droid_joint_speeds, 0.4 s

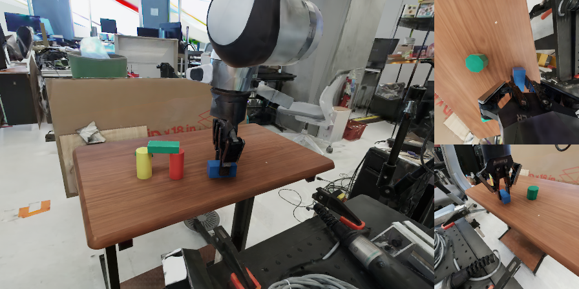R joints -7 21 11 -138 -11 159 -59, 490 58 27, 0 1 -100, -96 29 0, 29. Camera 116 310 274, 78 -49 -40, -50 -86 9

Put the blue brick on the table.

[0.01, 0.00, -0.01, 0.00, 0.01, 0.00, -0.01, 1.00]
